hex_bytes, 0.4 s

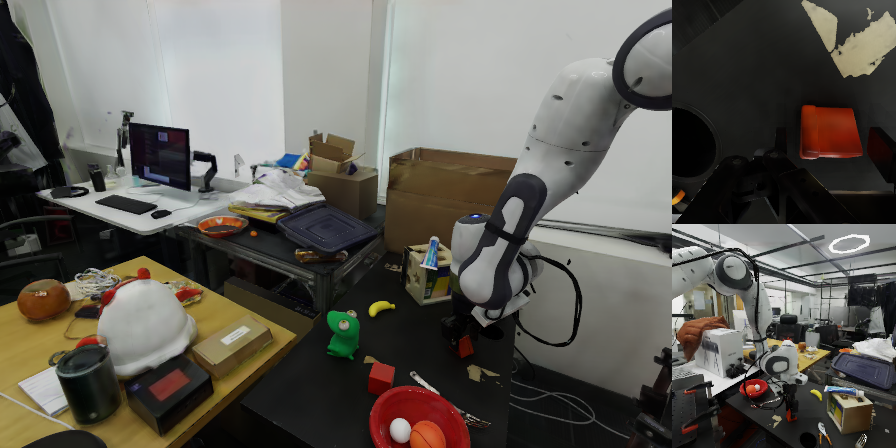R 340 577 661, 13 99 4, -89 13 -44, 62. Camera 610, 1 37 93, 100 -2 0

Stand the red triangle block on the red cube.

7FD8028058007F58014BE
